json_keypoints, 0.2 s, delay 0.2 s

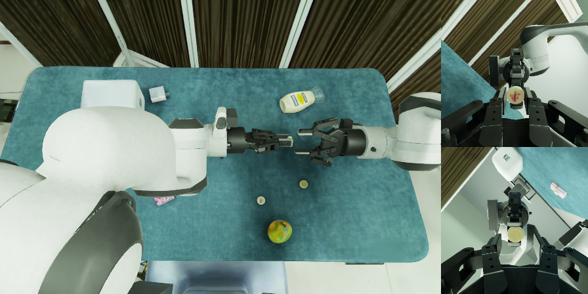R 499 -191 207, -9 100 0, -71 -6 -71, 44. L 499 -141 208, 9 -100 0, -70 -6 71, 24. Camera 204 10 854, 37 3 -93, 9 -100 1
{"right": {"points": [509.0, -310.5, 207.0, 521.2, -188.9, 229.2, 476.0, -193.0, 184.1]}, "left": {"points": [488.5, -22.0, 207.6, 483.7, -142.8, 223.5, 514.6, -140.1, 192.3]}}

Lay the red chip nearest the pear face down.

{"right": {"points": [510.5, -307.5, 206.9, 522.7, -186.0, 229.3, 477.7, -190.0, 184.1]}, "left": {"points": [487.5, -21.4, 207.6, 491.2, -141.6, 214.4, 505.3, -140.3, 200.0]}}
